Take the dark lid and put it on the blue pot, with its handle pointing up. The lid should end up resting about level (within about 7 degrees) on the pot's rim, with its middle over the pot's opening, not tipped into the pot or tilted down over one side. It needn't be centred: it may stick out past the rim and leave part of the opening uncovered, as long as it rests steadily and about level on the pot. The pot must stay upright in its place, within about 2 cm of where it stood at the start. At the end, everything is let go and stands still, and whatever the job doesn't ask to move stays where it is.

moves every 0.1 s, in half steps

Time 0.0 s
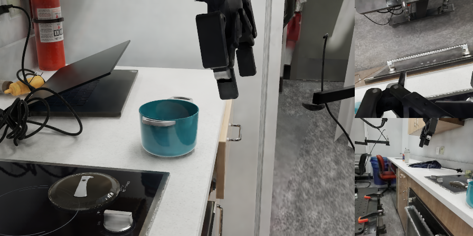C522 R521548385521598495461504408088e617455351

R483504507502510501500
R466508516503520504500
R428516532504536505500
R396522546505546507500
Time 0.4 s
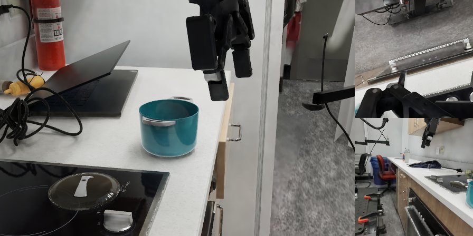C522 R518549387520598495453505412088e614456352

R363534560507556508500
R341544566507562508500
R332556570507570508500
R328562570506572510500
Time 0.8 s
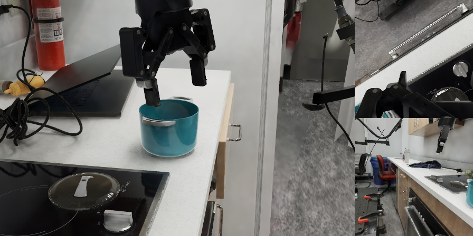C522 R499555395513599496428507430088e599459357

R332570570506574510500
R335574570508576511500
R352578563508574511500
R365580556508572511500
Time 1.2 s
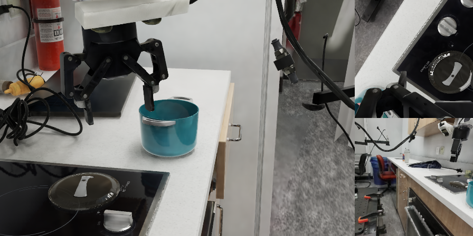C522 R479567404507600497408505461088e582467363

R388574544506568510500
R406568535506562510500
R428552524506554510500
R443538517507546508500
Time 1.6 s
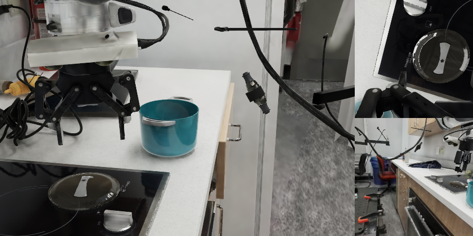C522 R468577409503600499401503487088e572474366

R460518510503532506500
R471504507502520505500
R477496505500510504500
R481494506500506504500
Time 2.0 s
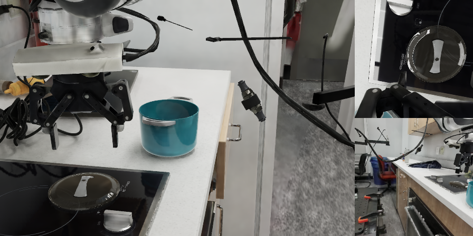C522 R466580410502600500400502498088e570476366

R482494504500506504500
R483496502500504504500
R486498501
R490500501
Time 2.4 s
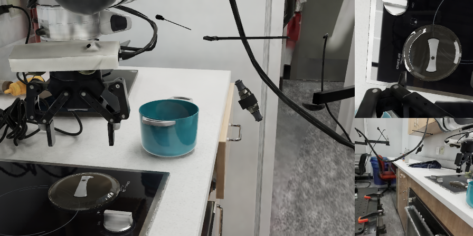C522 R464579410500600500400500500088e569476366

R495502502
hold
hold
hold
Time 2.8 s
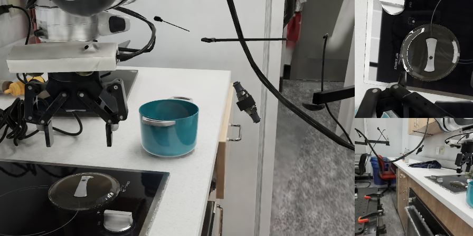C522 R463579410500600500400500500088e569476366

hold
hold
R504518493500502500460
R508536486500502500460
R509558484498504499460
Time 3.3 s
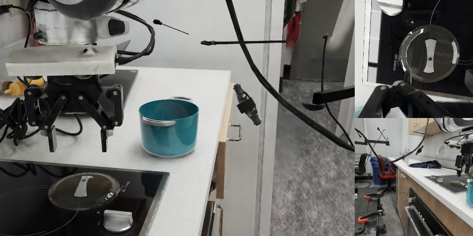C522 R463581410500600500400500501071e568477366

R510574485498504499466
R510568490498504499475
R510554494500502500485
R510538494500502500494
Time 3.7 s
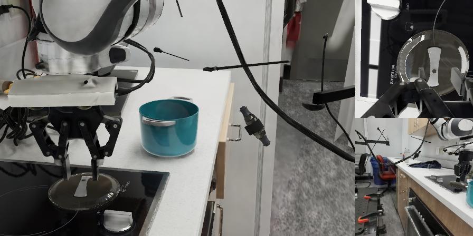C522 R463590409500600500400500503042e565479366

R510528494
R510516494500500500460
R510510494500500500460
R510506494500500500461
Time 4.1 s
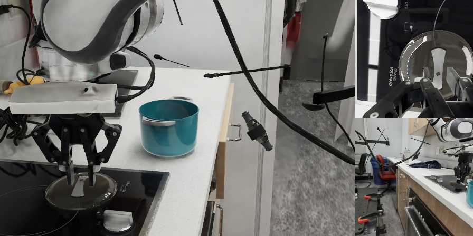C522 R463593409500600500400500503025e565480366

R511508492500500500470
R511510492498500499480
R514510492498500499488
R514510492498500499488
R514510492498500499488
R514510492
R514510492
R514510492
R514510492
R514510492
R514510492
R514510492
R514510492
R514510492
R514510492
R514510492
R514510492
R513490493
R513470493
R517428498
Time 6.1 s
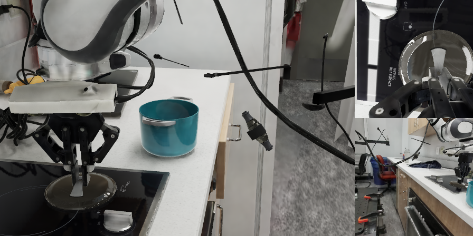C522 R463592409499600501400499503012e565479366

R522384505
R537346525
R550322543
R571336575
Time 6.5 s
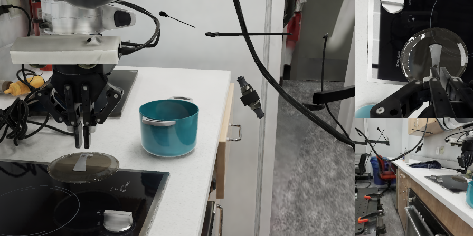C522 R465574413498600500400498505005e571474366

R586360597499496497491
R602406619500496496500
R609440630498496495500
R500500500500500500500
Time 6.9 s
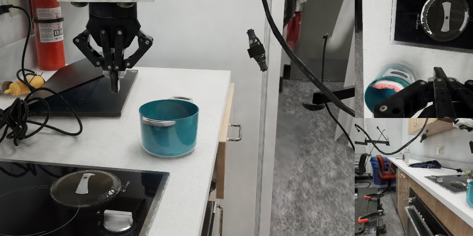C522 R477560430498600501400498506000e579470368

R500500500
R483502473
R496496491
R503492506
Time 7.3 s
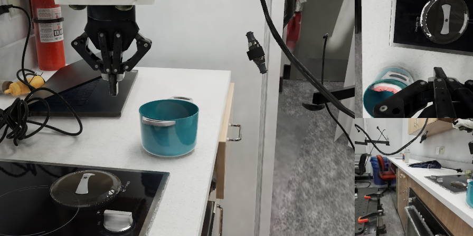C522 R475561427498600500400498505000e578470368

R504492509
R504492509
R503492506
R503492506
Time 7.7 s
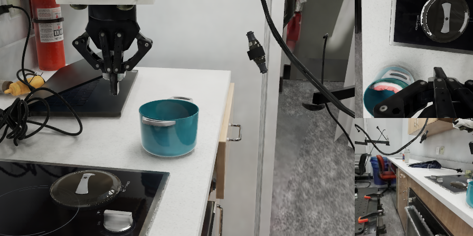C522 R476561428498600500400498506000e578470368

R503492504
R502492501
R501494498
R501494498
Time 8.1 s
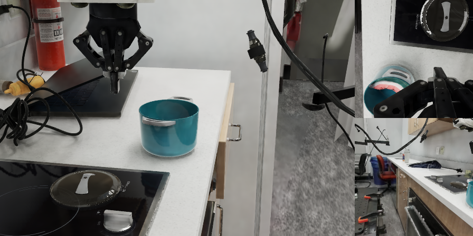C522 R476561429497600500400497506000e579470368

hold
hold
hold
hold
hold
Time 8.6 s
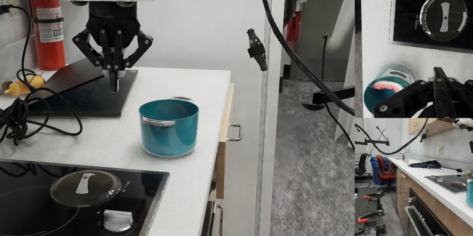C522 R476560429497600501400497506000e579469368

hold
hold
hold
R492506485501500498540
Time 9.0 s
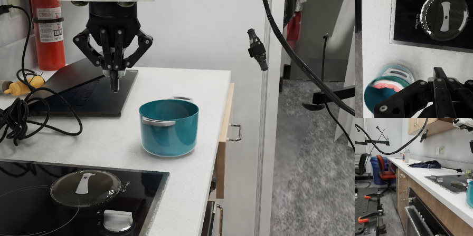C522 R476560429497600501400497506002e579469368

R484510471501500498540
R470528447501500498540
R458548431501502498540
R454572430501502498540
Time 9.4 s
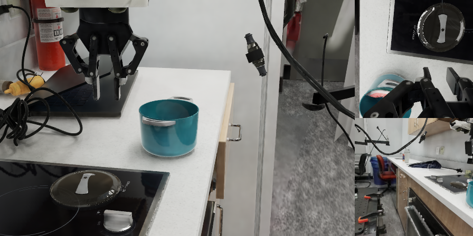C522 R472563421498600500400498503034e577470367

R451590435501502498540
R458594452501502498540
R465588468504504497540
R474570481503504499533
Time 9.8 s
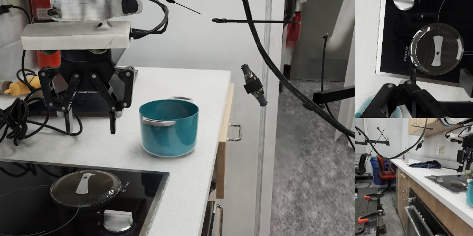C522 R468573413500600499400500502064e573473366

R479554489503504499525
R484534496502504501516
R487520500504504502508
R488510501
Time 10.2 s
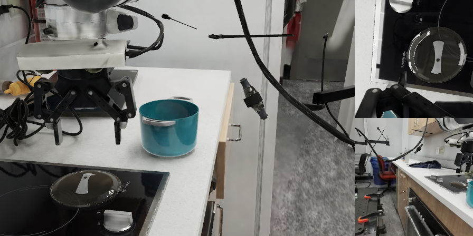C522 R467579411501600499400501501088e570475366

R488508501
R488508501
R488508501
R491508500
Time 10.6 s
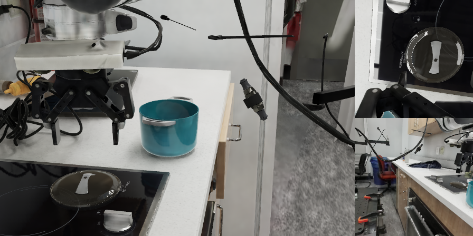C522 R466579411500600500400500502088e570475366

R495508502
R498506504
R500502504
R500500504
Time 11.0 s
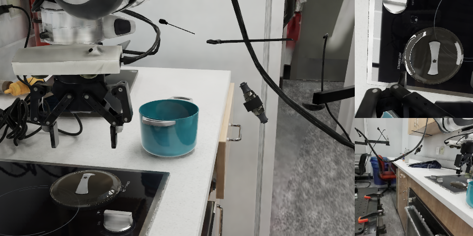C522 R465580411500600501400500503088e569476366

R501498503
hold
hold
hold
hold
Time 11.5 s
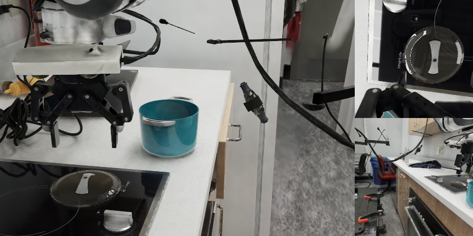C522 R465580412500600501400500503088e569476366

R498516495498500499460
R496534491498500499460
R496554491498502499460
R496568491500502500466
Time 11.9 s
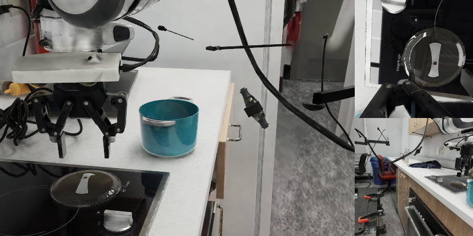C522 R465584411500600501400500503062e568477366

R498562492499502502476
R499552493497502501485
R501536494497502501494
R501528494
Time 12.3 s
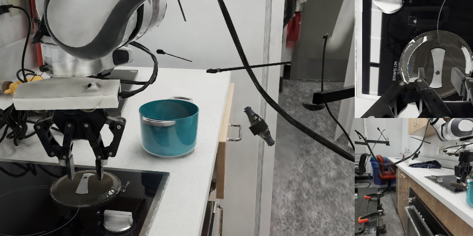C522 R464592411501600502400501503042e565479366

R501518494497502501460
R501510494497502501460
R501506494496502503461
R504506493496502500470
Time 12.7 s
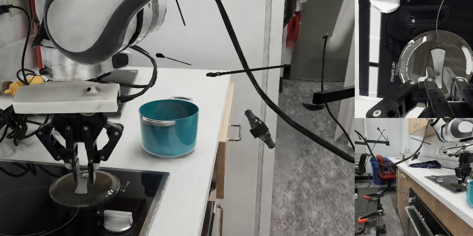C522 R464593411500600502400500503016e565480366

R507508492496502500480
R507508492496502500488
R507508492496502500488
R507508492496502500488
R507508492
R507508492
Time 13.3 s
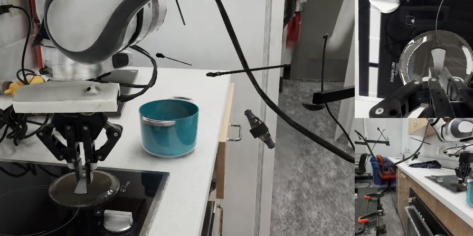C522 R464593411500600502400500504012e565480366

R507508492
R507508492
R507508492
R507508492
R507508492
R507508492
R507508492
R507508492
R507508492
R507508492
R507492492
R507474492
R509440496
R511406497
R520370509
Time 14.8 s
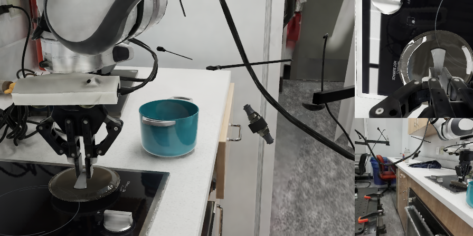C522 R464588411500600501400500504012e567478366

R527346521
R543346546
R557356563
R574386586
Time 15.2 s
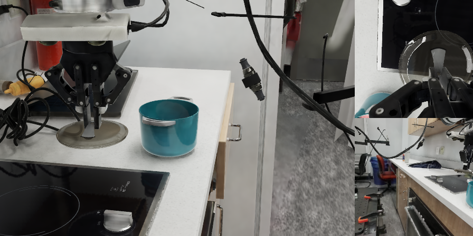C522 R468571415499600500400499506012e573473366

R584412598
R590444603501494498490
R592466602499494497490
R589484592499494497490
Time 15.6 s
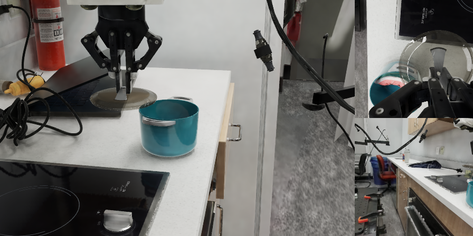C522 R481562434499600501400499507012e580469369

R583494582499494497490
R570496563499494497490
R556498551498494499490
R542494536499494502490
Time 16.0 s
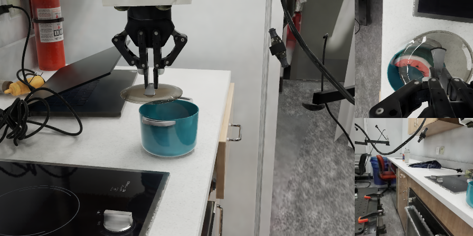C522 R491564445501600501400501507012e582469372

R530492528499494502490
R516488516501494503490
R508486507500494504490
R504484502500494504490
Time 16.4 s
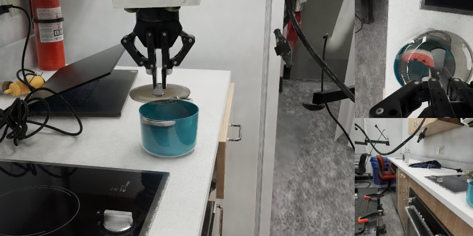C522 R494565447502600500400502506012e582469373

R502484501500494504490
R502484501500494504490
R502484501500496504490
R502484501
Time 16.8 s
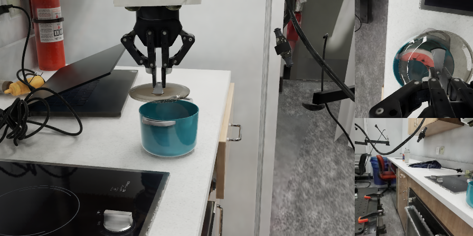C522 R494564448501600500400501505012e583469373

R504488500
R503494499
hold
hold
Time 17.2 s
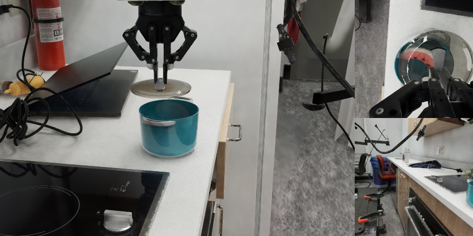C522 R494562447500600500400500504012e584468372

hold
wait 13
R499518502
R502534501
R502548501
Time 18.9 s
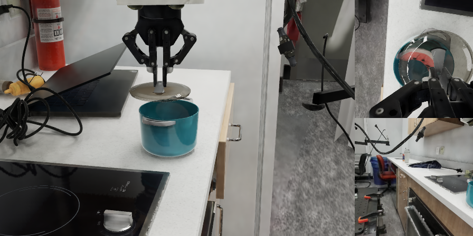C522 R494565448500600500400500504012e583468373

R503556499
R504548497
R504538497
R504528497
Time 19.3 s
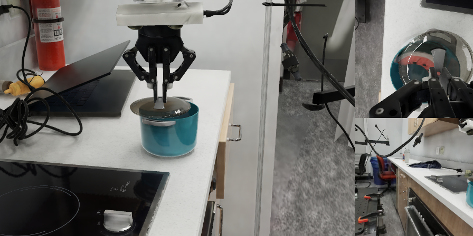C522 R494572448500600500400500505012e581470373

R504522497
R505514496
R505508496
R505508496
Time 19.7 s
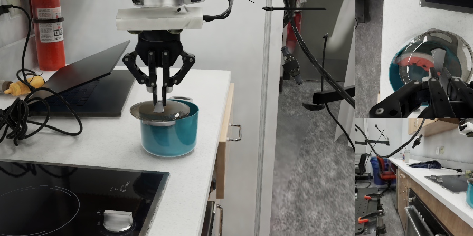C522 R494573448500600501400500505012e581470374

R505506496
R505506496
R506506497
R506506497
R507506495
R507502495
R507496495
R507494495500498500514
R507492495500498500513
R507486495500498500528
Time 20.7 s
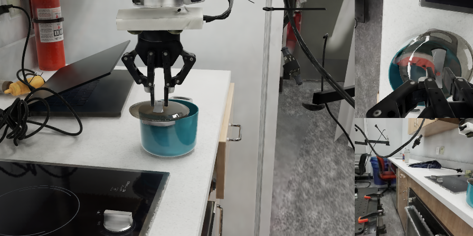C522 R494573448500600501400500505020e581470374

R507480495500498500519
R507464495500500500540
R507450495500500500540
R510426494500500500540
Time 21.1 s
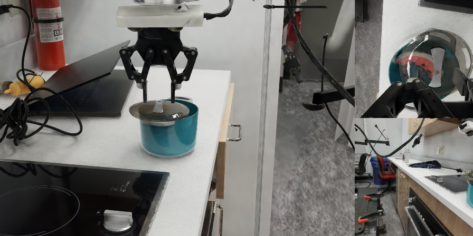C522 R493571448499600501400499504051e582469373

R514408492499500497540
R518402487499500497533
R520404488500500496525
R525422488501500494516
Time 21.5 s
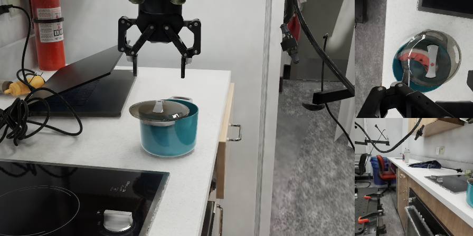C522 R493562447497600500400497504081e585467372

R526440489499500493508
R523460495500500491500
R522472498502500492500
R520480502502500492500
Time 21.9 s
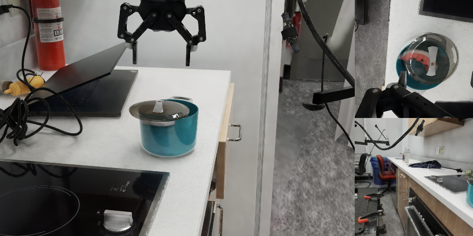C522 R495556445496600499400497504088e587465370

R519482503502500492500
R519482503502500492500
R519482503502500492500
R514482503503500495500
R508484502
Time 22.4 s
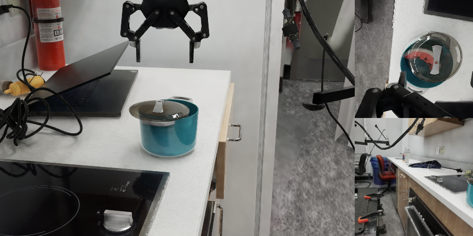C522 R496555445499600500400499503088e588465370

R504490500
hold
hold
hold
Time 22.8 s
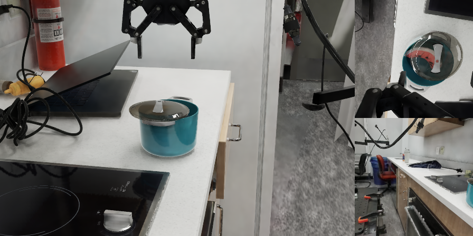C522 R497554445500600501400500503088e588465370

R499504502
R499504502
R499504502
R499504502
R499504502
R499504502
R497504501
R497504501
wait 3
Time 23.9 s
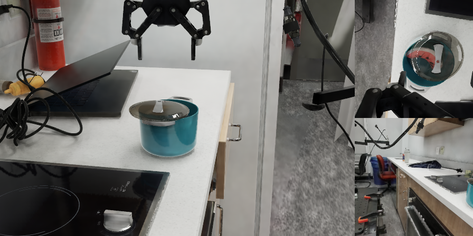C522 R497554445500600501400500504088e588465370

hold
hold
hold
hold
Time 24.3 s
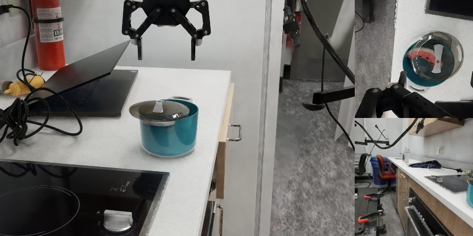C522 R497554445500600501400500504088e588465370

hold
hold
hold
hold
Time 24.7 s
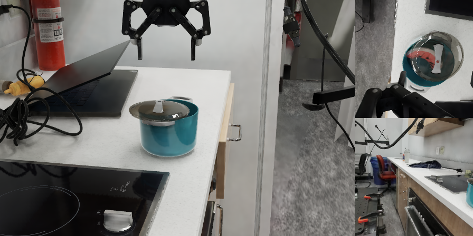C522 R497554445500600501400500504088e588465370

hold
hold
hold
hold
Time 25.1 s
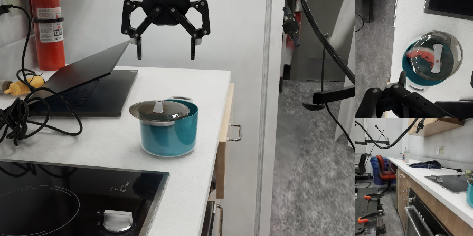C522 R497554446500600501400500504088e588465370

done
